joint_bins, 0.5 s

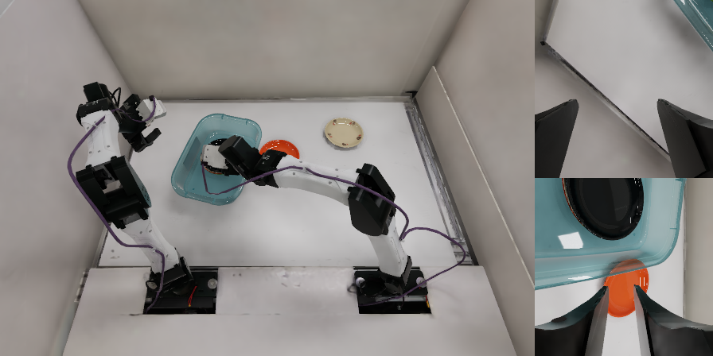R joints 60 120 102 -25 22 -39, 346 125 158, 65 39 -66, 75 -16 65, 28. L joints 25 108 100 -52 30 79, 442 451 184, 59 -28 -76, -75 -54 -39, 85. Camera -167 45 906, 51 1 -86, 0 -100 -1

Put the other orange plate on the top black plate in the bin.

112 87 61 160 105 111 81 128 128 128 128 128 128 255
